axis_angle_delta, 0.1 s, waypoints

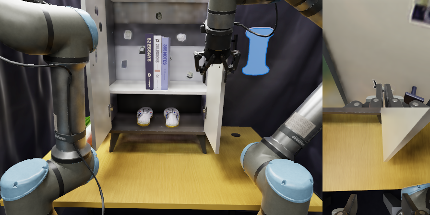R 207 -184 458, 33 -5 -94, -3 -100 4, 63. L 402 337 644, 30 -80 -52, -93 -36 2, 6. Camera -560 -1 585, 96 -1 -28, -1 -100 1

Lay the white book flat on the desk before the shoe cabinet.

right position: 2.3 13.2 0.8; rotation: -0.17 -0.98 -0.14 11.6; gripper: 6.2
left position: -0.5 -2.2 2.4; rotation: -0.13 -0.15 -0.98 8.2; gripper: 0.6
